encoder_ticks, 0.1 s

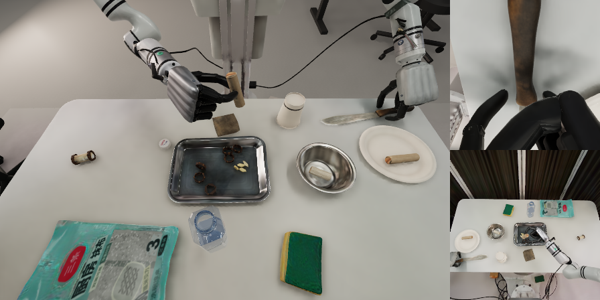R joints 46 -101 7 -73 -82 61 49, 405 -1 203, -19 95 22, 97 16 18, 20, tips -32 95 116, -51 112 136, -39 71 78, -49 76 61, -64 78 50. L joints -20 -76 13 -85 52 61 16, 279 454 14, 3 -42 -91, 98 20 -6, 37, tips 22 92 124, 42 125 143, 33 73 79, 47 77 69, 61 81 58. Camera 719 7 469, -53 -6 -84, -5 100 -4
2575,900,2133,1220,1116,2740,2610,20,-32,95,116,-51,112,136,-39,71,78,-49,76,61,-64,78,50,1816,1189,2197,1076,2635,2747,2234,37,22,92,124,42,125,143,33,73,79,47,77,69,61,81,58

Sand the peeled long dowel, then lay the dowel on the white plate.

2575,900,2133,1220,1116,2740,2610,0,-32,95,116,-51,112,136,-39,71,78,-49,76,61,-64,78,50,1810,1236,2192,1021,2682,2759,2186,45,21,92,124,42,125,143,33,73,79,47,77,69,61,81,58
